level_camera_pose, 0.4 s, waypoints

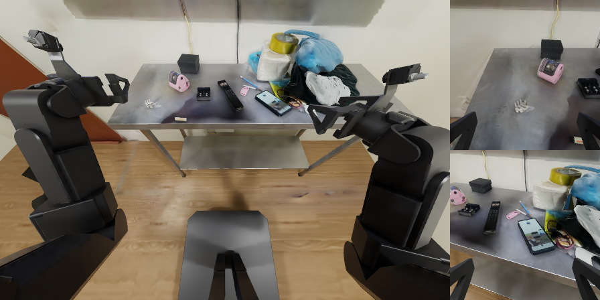R 272 227 269, -30 26 92, 95 0 31, 99. L -335 218 348, 0 32 95, 100 0 0, 99. Base. Camera 423, 0 87 50, 100 0 0
R568557317470526592595500531099 L416554337500532595600500500099 B500500500

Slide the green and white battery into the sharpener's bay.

R568557317470527591595500531099 B520497500
